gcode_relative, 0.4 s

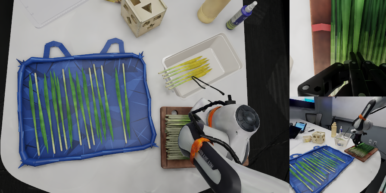R 457 -132 67, -1 0 -100, -100 0 1, 6. Camera 435 198 853, 17 -15 -97, -1 -99 15

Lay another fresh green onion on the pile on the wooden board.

G91 G1 X0.0 Y0.0 Z0.0 A0.0 B0.0 C0.0 S0.0
